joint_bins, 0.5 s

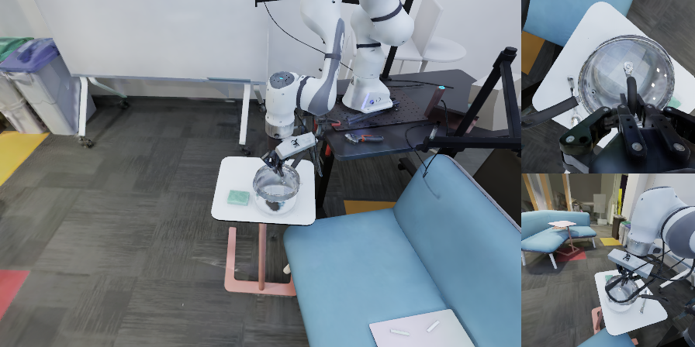R joints 21 34 14 -120 -15 151 114, 466 341 171, -1 0 -100, 93 36 -1, 13. Camera 662 1035 873, -13 -69 -71, -98 19 0

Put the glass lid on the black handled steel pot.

128 128 128 128 127 128 129 0
